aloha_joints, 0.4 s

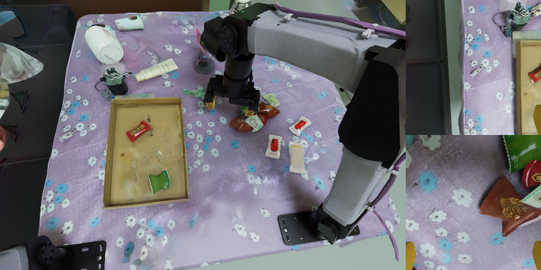R joints 29 117 96 -74 0 51, 323 -128 79, -7 -5 -100, -36 -93 7, 85. L joints 12 78 102 -85 6 11, 275 347 319, 49 -1 -87, -2 -100 0, 93. Camera 29 12 559, 41 -10 -90, -13 -99 5
[0.203, 1.356, 1.776, -1.487, 0.111, 0.193, 1.00, 0.514, 2.043, 1.673, -1.283, 0.006, 0.883, 0.92]

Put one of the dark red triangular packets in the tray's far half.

[0.203, 1.356, 1.776, -1.487, 0.111, 0.193, 1.00, 0.171, 1.892, 1.446, -1.142, 0.004, 1.142, 0.92]
